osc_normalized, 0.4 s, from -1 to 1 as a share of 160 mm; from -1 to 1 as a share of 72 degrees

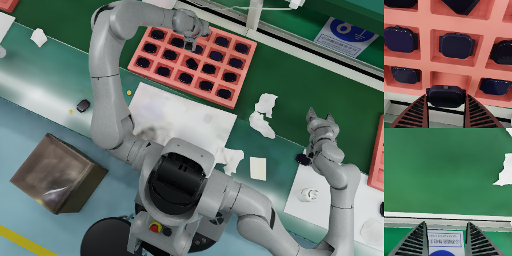R 456 -367 173, 71 3 -71, -5 100 0, 61. L 651 219 83, 48 -2 -87, -13 99 -10, 57. Camera -70 -63 1392, 21 10 -97, 41 -91 -1

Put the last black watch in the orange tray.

[0.000, 0.000, 0.000, 0.000, 0.000, 0.000, -0.03, 0.096, 0.013, -0.017, 0.049, -0.016, -0.037, 0.13]
